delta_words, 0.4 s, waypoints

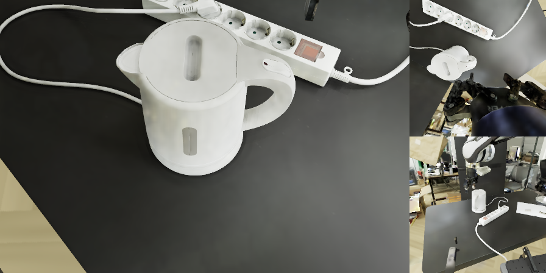R 142 296 265, -2 99 -13, 99 0 -14, 89. Camera 539, 0 90 44, 100 0 0

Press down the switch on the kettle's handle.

R left 1 near 2 tipaway 0
